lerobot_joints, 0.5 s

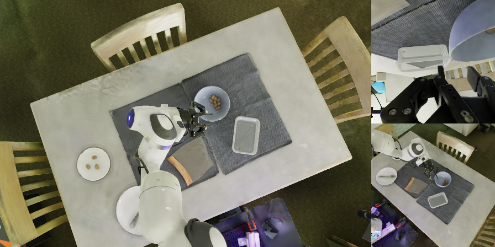R joints 35 45 -34 -99 -27 115 139, 588 -121 116, -23 -76 -60, 90 -40 16, 40. Camera 451 32 1294, 13 -5 -99, -38 -93 0
{"j1.pos": 34.6, "j2.pos": 45.4, "j3.pos": -33.9, "j4.pos": -99.4, "j5.pos": -27.0, "j6.pos": 114.9, "j7.pos": 139.0, "grip.pos": 46}

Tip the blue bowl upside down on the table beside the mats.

{"j1.pos": 32.7, "j2.pos": 48.6, "j3.pos": -32.9, "j4.pos": -99.3, "j5.pos": -27.0, "j6.pos": 118.0, "j7.pos": 140.4, "grip.pos": 45}
